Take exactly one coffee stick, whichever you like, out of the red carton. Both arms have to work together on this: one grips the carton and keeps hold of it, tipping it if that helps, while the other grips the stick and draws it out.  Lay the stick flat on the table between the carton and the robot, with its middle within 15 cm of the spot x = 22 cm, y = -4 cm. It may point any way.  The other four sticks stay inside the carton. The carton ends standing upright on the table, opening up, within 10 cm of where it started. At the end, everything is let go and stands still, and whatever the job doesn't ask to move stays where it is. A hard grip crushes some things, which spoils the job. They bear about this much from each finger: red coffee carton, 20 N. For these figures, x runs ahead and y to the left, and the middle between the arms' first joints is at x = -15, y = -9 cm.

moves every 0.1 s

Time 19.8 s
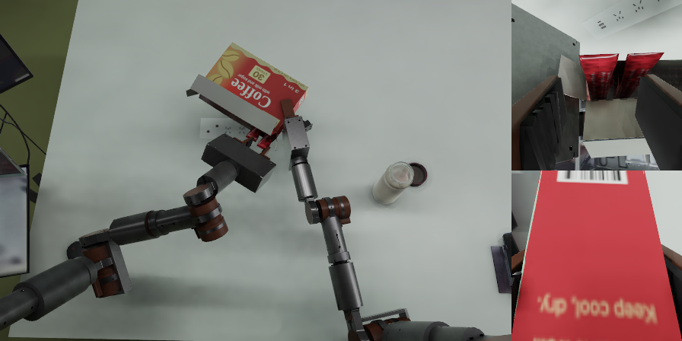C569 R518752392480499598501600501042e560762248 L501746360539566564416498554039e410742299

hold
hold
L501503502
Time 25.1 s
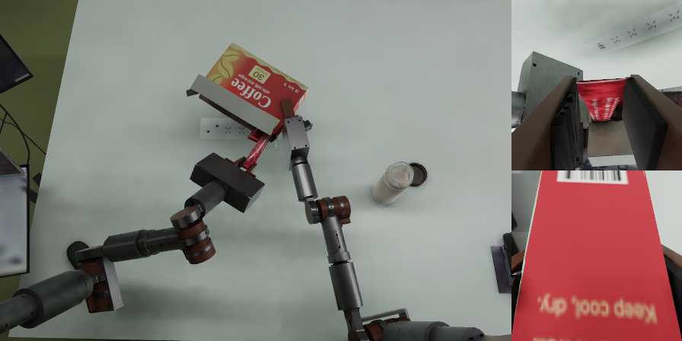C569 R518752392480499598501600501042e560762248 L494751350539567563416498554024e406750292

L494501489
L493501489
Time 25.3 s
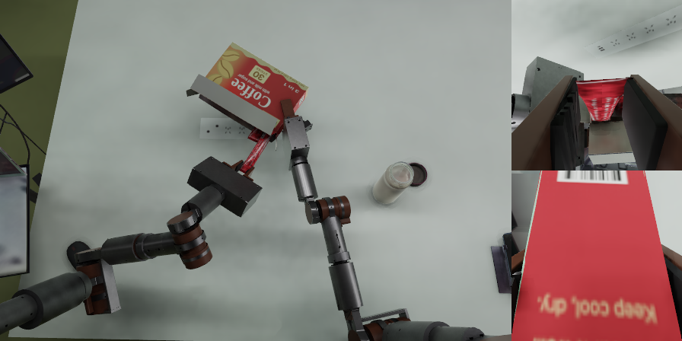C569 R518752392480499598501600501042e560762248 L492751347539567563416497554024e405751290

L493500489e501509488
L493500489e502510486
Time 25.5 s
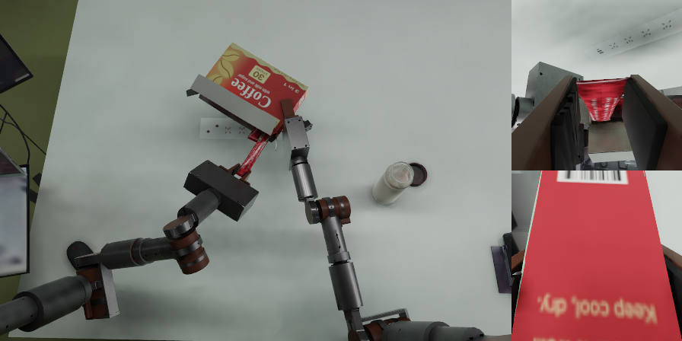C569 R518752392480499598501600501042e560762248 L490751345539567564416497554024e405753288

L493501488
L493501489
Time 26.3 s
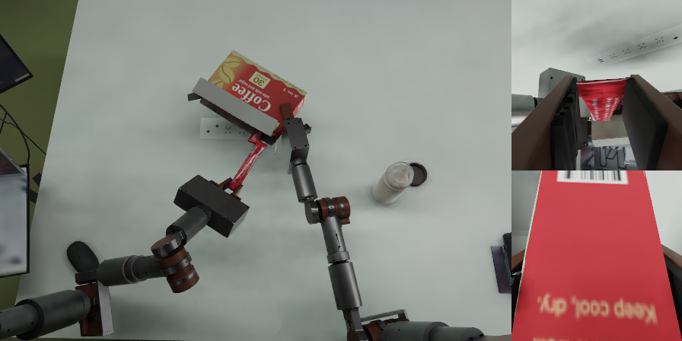C569 R518759392480507598499600492042e559762248 L485753337539567563416497554024e403759280

R500513500495500502500 L495507492
R500513500495500501500 L496507492e500509483
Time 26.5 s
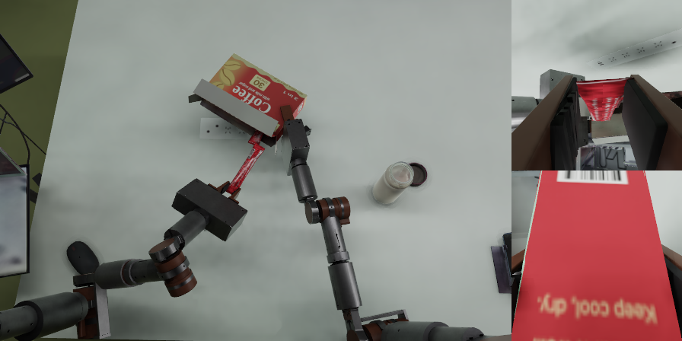C569 R518762392480511597498599488042e559762248 L484755335539567563416497554024e402760278

R500513500495500501500e505502503 L496508493e501510480
R500513500495500502500e507502504 L496509493
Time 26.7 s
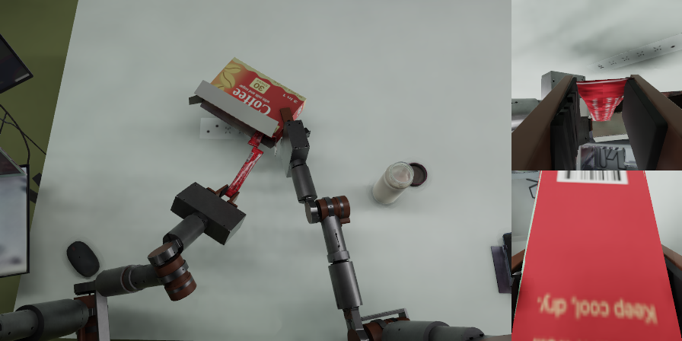C569 R518766392480515597496599484042e560762249 L483756333539567563416497554024e402762274

R500512500496500501500 L496509493
R500513500495500501500 L496509493
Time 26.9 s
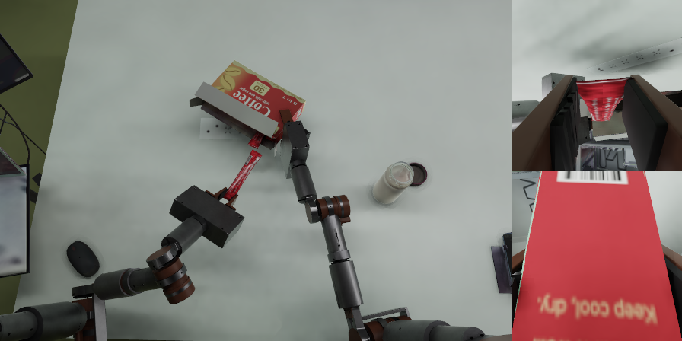C569 R517768392480518596495598481042e560762249 L482758332539567563416497554024e400763272

R500513500495500502500 L496509494e498507484
R499512500495500502500 L496509495e499508481
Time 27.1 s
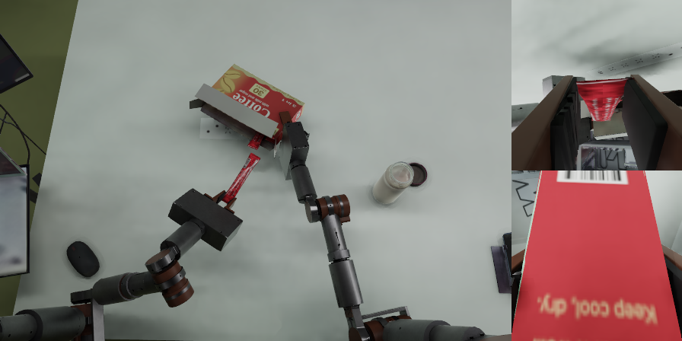C569 R517771392479522595494597477042e560762250 L481760331539567563416497554024e400765269

R500513500495500501500 L497510494
R500513500495500501500e510502508 L497510494
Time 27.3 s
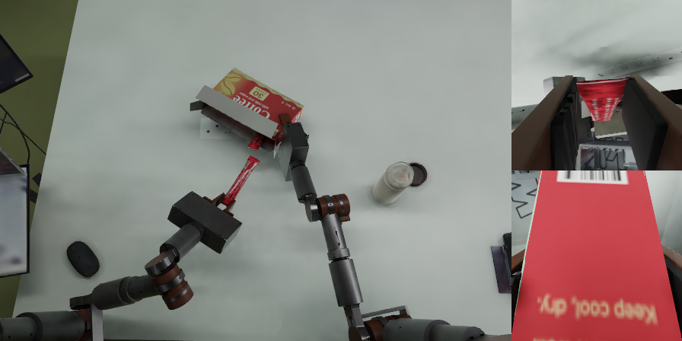C569 R517774392479525594492596472042e561762251 L481762330539567563416497554024e399766266

R500513500493500502500e513503510 L497510494
R500511501493499501500 L496511495
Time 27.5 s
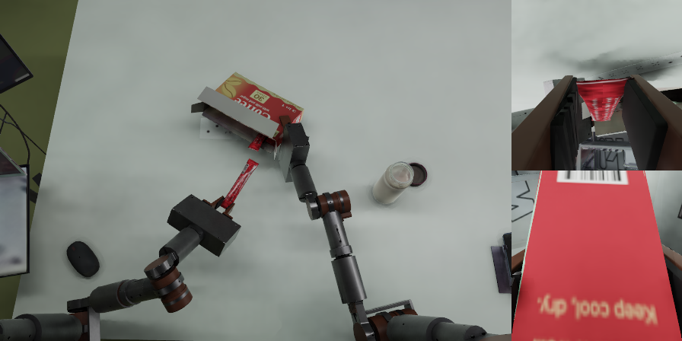C569 R517778392479531593491594467042e564763253 L480764329539567563416497554024e397767264

R499508500492499505500 L496510495e497506484
R499506500491499508500 L497510495e499506482
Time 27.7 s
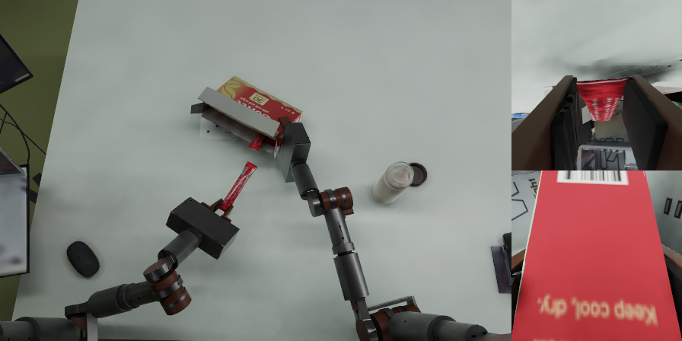C569 R517780392476536590487591460042e566763255 L479766327539567563416497554024e396768261

R499502501489497510500 L498511495
R499498501488496511500e526501523 L497511496
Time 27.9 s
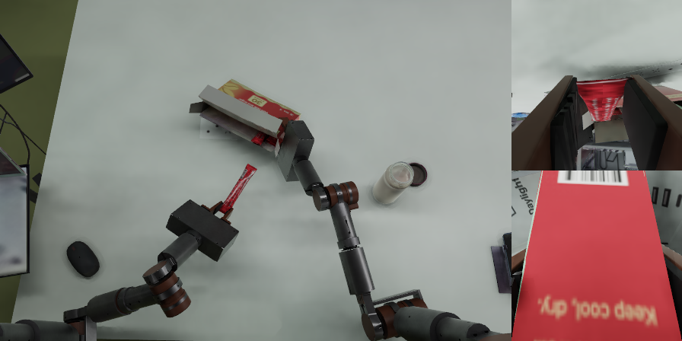C569 R516780392470542586480585451042e570763259 L479768327539567563416498554024e395769259

R500497501488496510500 L497511496
R499498501488496509500 L497510496
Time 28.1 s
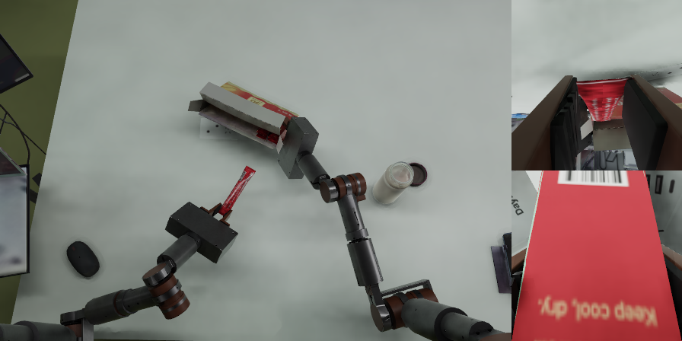C569 R516780391464547580476578443042e575763264 L478770326539567563416498554024e393769257

R499498501488495509500 L497511496e498504484
R499498501487494510500e519494525 L498511496e499504482
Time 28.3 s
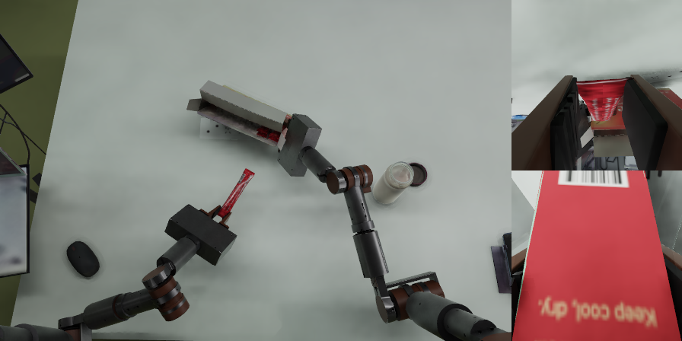C569 R515780391457552573472570434042e578762269 L478773325539567563416498554024e392770254

R500498502487494508500 L498511495
R499498501487493507500 L498511496
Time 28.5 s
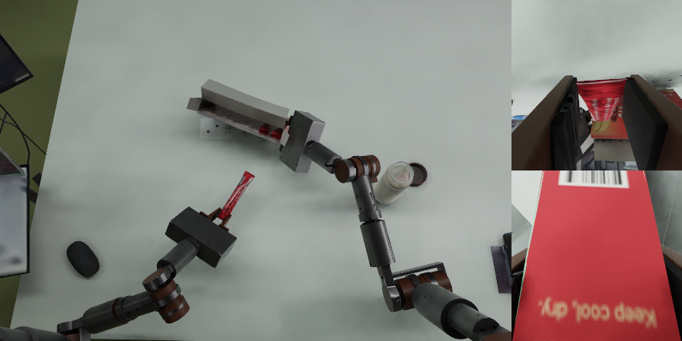C569 R515780391449557565472560425042e581760275 L478775324539567563416498554024e391771251

R499496501487492506500 L498512497
R499495501486492505500 L498511497
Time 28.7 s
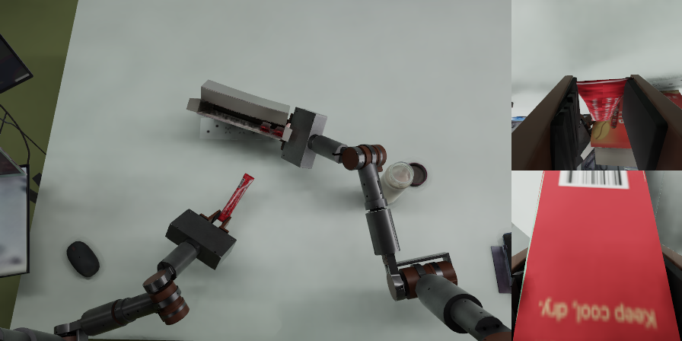C569 R514780391443561555475550418042e583757281 L477777323539567563416498554024e390771250

R499494502486493504500 L498511497e498502486
R499494502486492503500 L498511497e499502484
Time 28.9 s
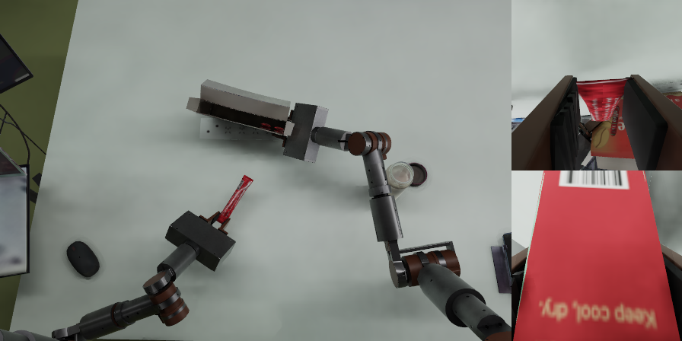C569 R514779390438565544479540411042e583752287 L477780323539567563416498554024e389772247

R498495501486492503500 L498512497
R498495502486492503500 L498511498
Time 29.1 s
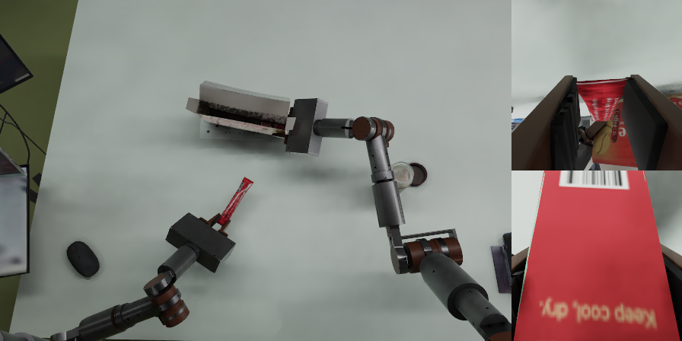C569 R513779390434568532484529406042e583747294 L477782322539567563416498554024e388772245

R498496501486491502500 L498511498
R498496501486491502500 L499512498
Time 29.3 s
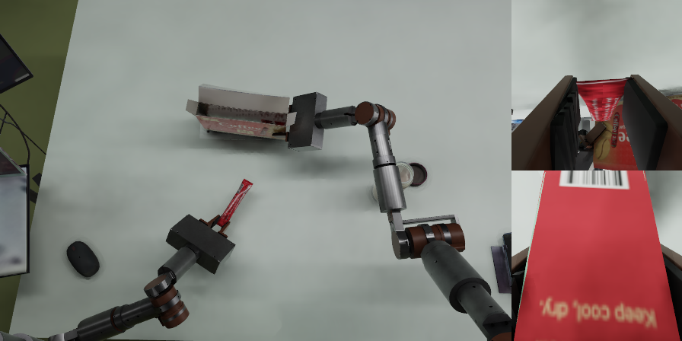C569 R513779390431570516492515401042e582737303 L476785322539567563416498554024e387772244

R497496502486491501500 L499512498e499501488
R498497502486492501500 L499511499e500501487
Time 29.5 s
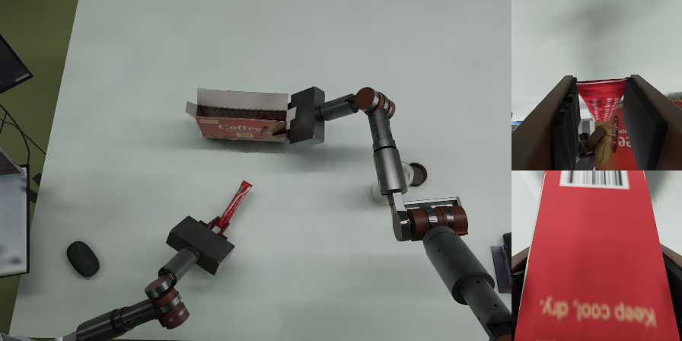C569 R513779390430571507497506400042e581729309 L476787322539567563416498554024e386772242

R498499502492496501500 L499512499
R499502502 L499512499
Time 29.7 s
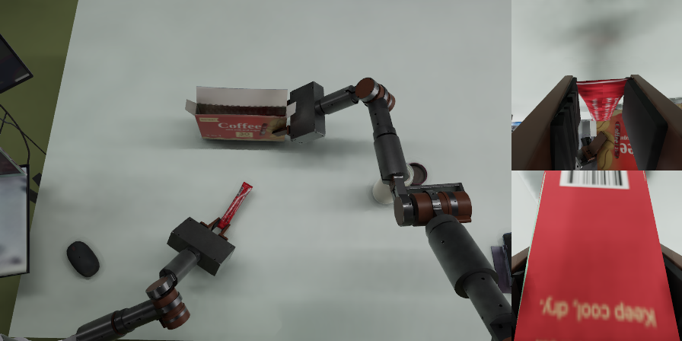C569 R512779391429571502499502400042e580722313 L476789322539567563416498554024e386772241

R500504501 L499509499
R500503500 L499507500
